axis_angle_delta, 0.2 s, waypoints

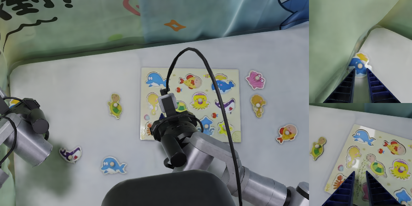R 359 -86 53, 63 13 -77, 19 -98 0, 26. L 441 339 48, 53 31 -79, 50 -87 0, 26. Camera 123 -13 1134, 24 -4 -97, -15 -99 0

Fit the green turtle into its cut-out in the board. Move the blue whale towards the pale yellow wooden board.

right position: 2.0 6.5 -0.1; rotation: -0.08 0.25 0.97 4.1; gripper: 2.6
left position: -0.1 0.5 -0.4; rotation: -0.58 0.81 0.11 0.2; gripper: 2.6
